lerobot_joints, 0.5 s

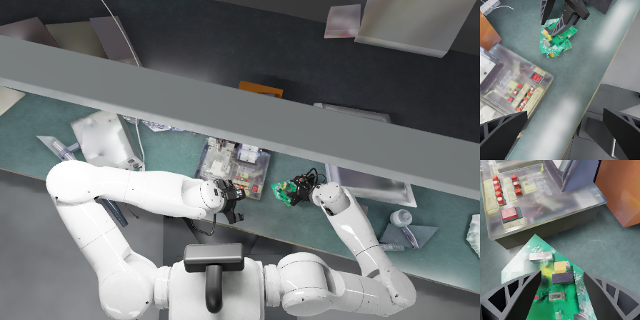R joints 62 25 -90 -109 28 26 35, 344 -267 106, 39 48 -78, 78 -62 0, 45. L joints -19 -58 25 -133 -118 38 27, 253 -53 262, 12 -42 -90, -96 -27 0, 89. Camera 52 -47 1344, 31 -1 -95, -2 -100 1
{"right_j1.pos": 62.3, "right_j2.pos": 25.1, "right_j3.pos": -89.7, "right_j4.pos": -108.8, "right_j5.pos": 28.4, "right_j6.pos": 25.8, "right_j7.pos": 35.3, "right_grip.pos": 50, "left_j1.pos": -18.9, "left_j2.pos": -57.6, "left_j3.pos": 24.7, "left_j4.pos": -133.3, "left_j5.pos": -117.7, "left_j6.pos": 37.7, "left_j7.pos": 27.3, "left_grip.pos": 99}

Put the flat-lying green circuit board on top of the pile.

{"right_j1.pos": 35.9, "right_j2.pos": 27.7, "right_j3.pos": -55.4, "right_j4.pos": -115.3, "right_j5.pos": 28.0, "right_j6.pos": 25.4, "right_j7.pos": 47.2, "right_grip.pos": 51, "left_j1.pos": -18.9, "left_j2.pos": -57.6, "left_j3.pos": 24.7, "left_j4.pos": -133.3, "left_j5.pos": -117.7, "left_j6.pos": 37.7, "left_j7.pos": 27.3, "left_grip.pos": 100}
